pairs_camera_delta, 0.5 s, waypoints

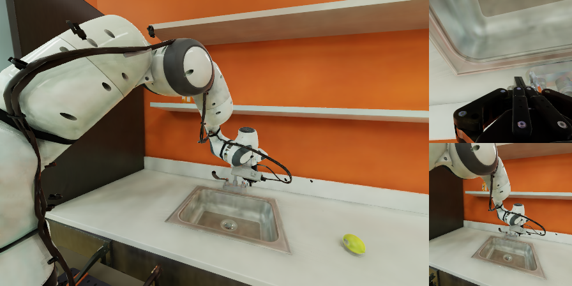R 201 225 799, 18 82 54, -88 -11 46, 0. Camera 539, 5 -99 -15

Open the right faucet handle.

position x=-2 y=-6 z=-5 rotation rx=+0.3 ry=-0.6 rz=+0.1
